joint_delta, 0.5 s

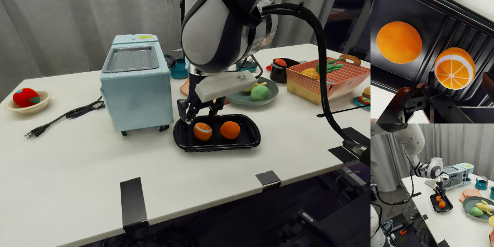R joints 17 21 2 -128 -2 152 18, 520 178 51, 2 0 -100, -4 100 0, 66. Camera 147 387 388, 73 -30 -62, -41 -91 -3

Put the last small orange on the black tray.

R498369504503509359493519
